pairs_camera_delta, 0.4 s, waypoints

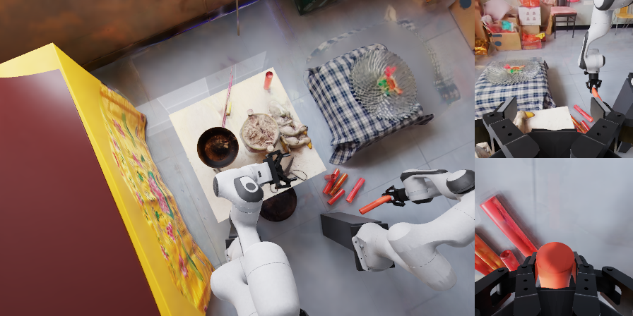R 929 251 1595, -37 31 87, 48 87 -11, 36. L 213 33 1000, 87 -19 46, 27 95 -13, 85. Camera 1285, -1 -12 -99

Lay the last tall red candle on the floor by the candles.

R: position x=+12 y=+12 z=+96 rotation rx=+4.2 ry=+7.9 rz=-2.9 grip=-36 | L: position x=+0 y=-1 z=-1 rotation rx=-0.2 ry=+0.0 rz=+0.1
